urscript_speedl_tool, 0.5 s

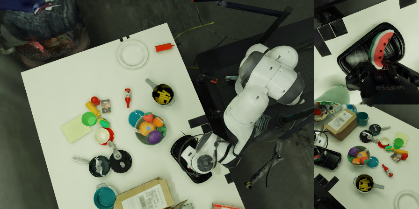R 194 1415 -8, 0 100 0, 6 0 -100, 43. Camera 1452, 0 98 21, 100 0 0

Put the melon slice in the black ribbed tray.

speedl(in_tool([-0.001, 0.000, 0.001, 0.00, 0.00, 0.00]), a=5)
rq_move(243)
